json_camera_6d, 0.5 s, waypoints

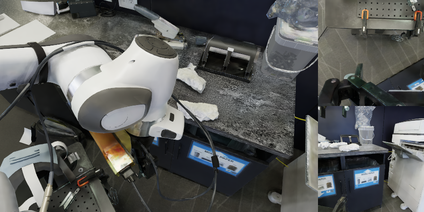R -71 150 544, -20 71 68, -60 -64 49, 88. Camera 749, 1 -58 -81
{"arm": {"position": [-0.071, 0.150, 0.544], "rotation": [-0.778, 0.305, -0.549, -0.595, -0.637, 0.490], "gripper": 0.088}}

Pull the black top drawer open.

{"arm": {"position": [-0.040, 0.165, 0.601], "rotation": [-0.596, 0.258, -0.760, -0.799, -0.099, 0.593], "gripper": 0.088}}
